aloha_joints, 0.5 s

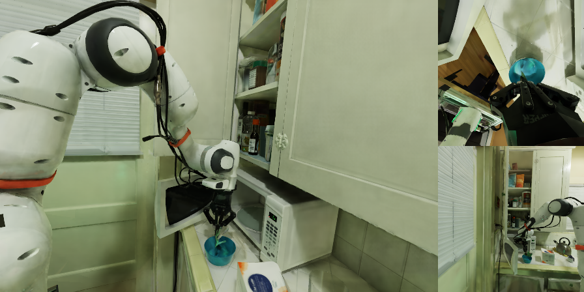R joints 7 13 -3 -124 -3 128 142, 511 22 95, -18 -6 -98, 67 -73 -8, 1. Camera 53 -404 503, 71 69 -13, 70 -71 7
[0.119, 0.228, -0.058, -2.167, -0.049, 2.229, 2.477, 0.01]

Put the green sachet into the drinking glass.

[0.125, 0.208, -0.059, -2.164, -0.058, 2.180, 2.479, 0.00]
